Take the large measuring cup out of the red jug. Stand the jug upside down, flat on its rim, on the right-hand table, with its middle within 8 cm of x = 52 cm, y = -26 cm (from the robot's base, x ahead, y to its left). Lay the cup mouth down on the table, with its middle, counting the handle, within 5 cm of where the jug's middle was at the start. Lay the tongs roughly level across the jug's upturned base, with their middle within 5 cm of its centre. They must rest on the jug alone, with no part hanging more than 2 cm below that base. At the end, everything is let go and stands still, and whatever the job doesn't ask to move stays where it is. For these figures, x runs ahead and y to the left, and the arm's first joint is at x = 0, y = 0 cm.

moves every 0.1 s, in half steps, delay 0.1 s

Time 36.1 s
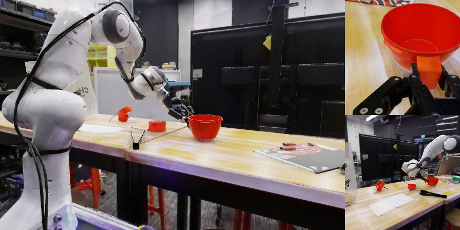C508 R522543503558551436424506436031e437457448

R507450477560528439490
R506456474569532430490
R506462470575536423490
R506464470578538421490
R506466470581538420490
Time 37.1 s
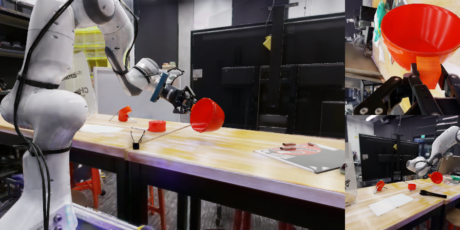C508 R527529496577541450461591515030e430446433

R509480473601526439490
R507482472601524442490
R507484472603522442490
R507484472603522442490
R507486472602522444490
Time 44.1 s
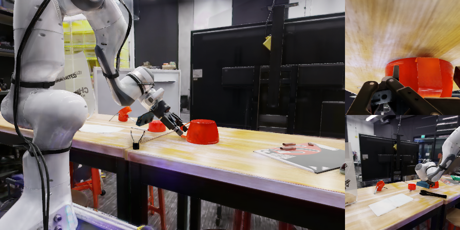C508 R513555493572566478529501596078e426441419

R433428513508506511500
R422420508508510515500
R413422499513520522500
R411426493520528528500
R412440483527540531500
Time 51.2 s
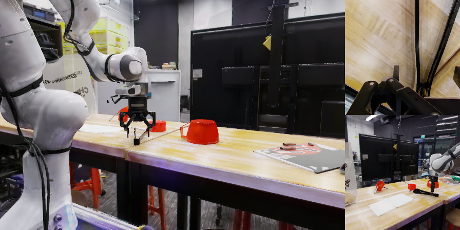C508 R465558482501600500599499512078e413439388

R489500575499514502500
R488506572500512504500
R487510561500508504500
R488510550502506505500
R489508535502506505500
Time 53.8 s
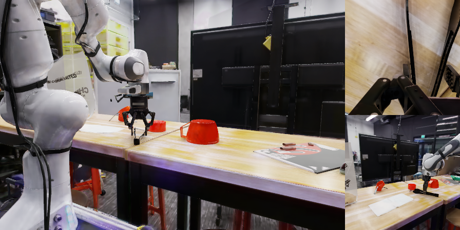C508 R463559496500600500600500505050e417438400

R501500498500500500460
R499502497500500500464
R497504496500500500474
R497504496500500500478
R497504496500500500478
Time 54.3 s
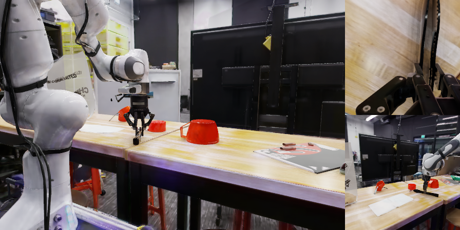C508 R464559496500600500600500505022e417438400

R497504496500500500478
R497504496
R497504496
R497504496
R497504496
R500486496
R503468495
R512442495
R519418494
R540394491
R558380487
R585382483
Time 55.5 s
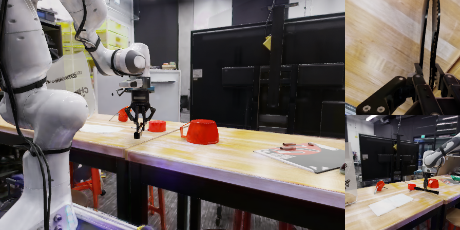C508 R466551496500600501600500504022e416438397

R605388479
R628406477
R645420475495496497490
R658440475494496499490
R666456477492496498490
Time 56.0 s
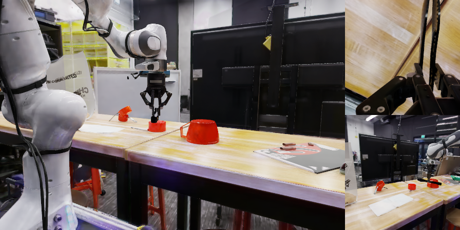C508 R485535493500600504600500503022e417438396

R672472479491494500490
R674480480491494500490
R663490484491496500490
R652494487493496501490
R625502492494496504490
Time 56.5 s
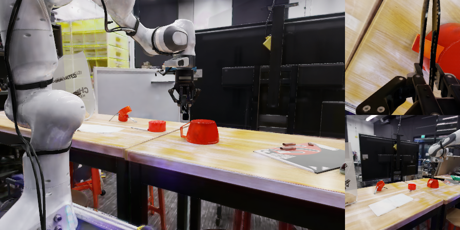C508 R514532488502600502600498504022e426439407

R606508495496496504490
R577512499496496504490
R556516499
R535514502
R523512503
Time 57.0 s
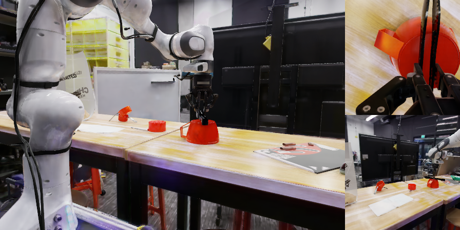C508 R529537486501600500600499504022e434442417

R516504504
R514502503
R515500501
R515500501
R513500500
R513500500
R513500500
R513500500
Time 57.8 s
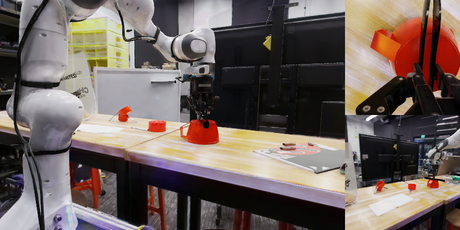C508 R530539486500600500600500505022e435443419

R513500502
R511500501
R508500502
R506500501
R506500501
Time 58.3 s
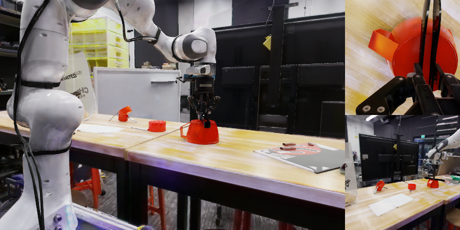C508 R531539486500600500600500505022e436443419

R504500500
hold
hold
hold
hold
R498500499500500500540
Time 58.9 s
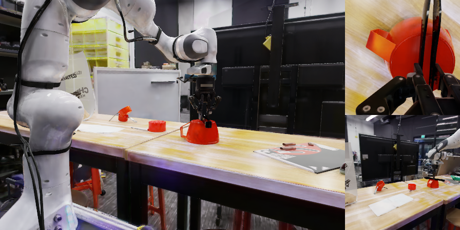C508 R532539486500600500600500505022e436443420

R498500499500500500540
R498500499500500500540
R497498501500500500538
R497494501500500500528
R496492503501500498519
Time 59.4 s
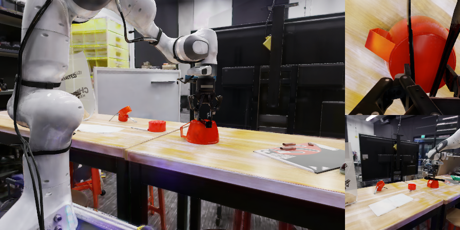C508 R532540486500600499600500505055e437443420

R497490501501500498510
R497490501
R498492499
R498492499
R499494497
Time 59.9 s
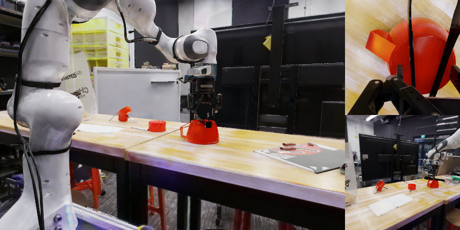C508 R532540487500600500600500506069e436443420

R497498496
hold
R497502496
R497486496
R497470496
R497436496
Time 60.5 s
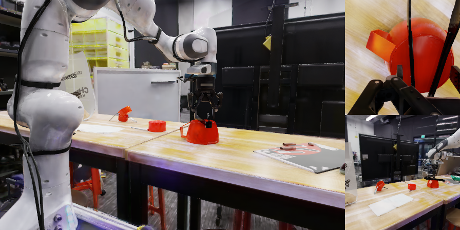C508 R532538487501600501600499506069e436443419

R497408496
R499380497
R501366498
R501374498
R503388499
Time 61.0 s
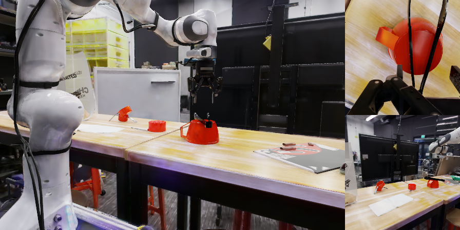C508 R531520486501600502600499506069e434442416

R504430500
R506466501
R506492501
R506502501495502502500
R505504503
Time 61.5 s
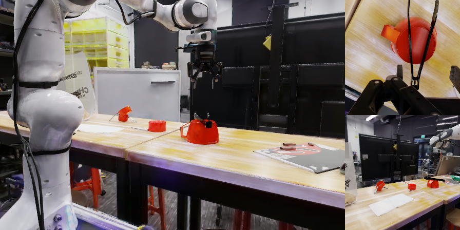C508 R531509486501600502600499506069e433441415

R507502504
R505500503
hold
hold
hold
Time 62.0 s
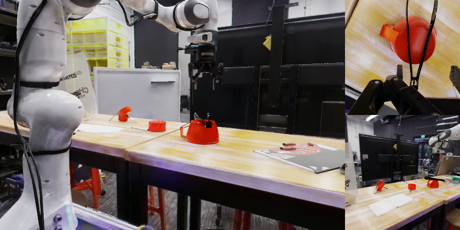C508 R532509487500600500600500505069e434442417

hold
hold
hold
hold
hold
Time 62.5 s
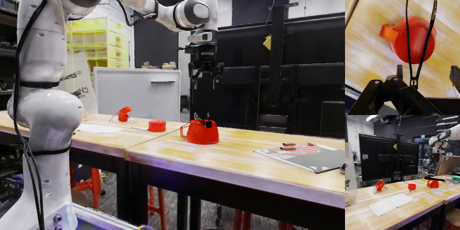C508 R532509487500600500600500505069e434442417

hold
hold
hold
hold
hold
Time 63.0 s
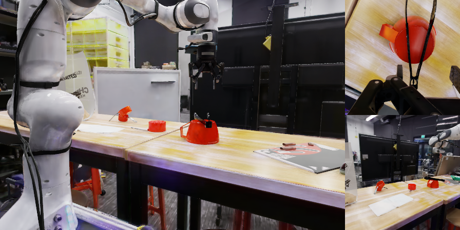C508 R532509486500600500600500505069e434442417

hold
hold
hold
hold
hold
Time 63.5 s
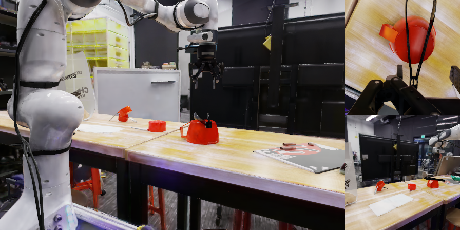C508 R532509486500600500600500505069e434442417

done
